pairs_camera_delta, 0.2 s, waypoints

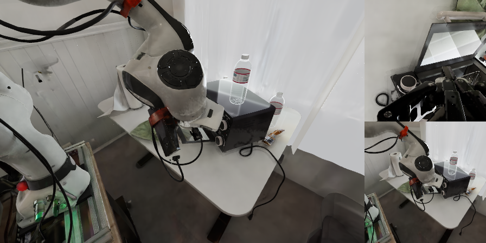R 33 25 554, 10 31 95, -42 -85 32, 0. Camera 567, -7 -78 -62

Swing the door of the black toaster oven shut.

position x=+5 y=+39 z=+35 rotation rx=+3.5 ry=-3.9 rz=+2.9
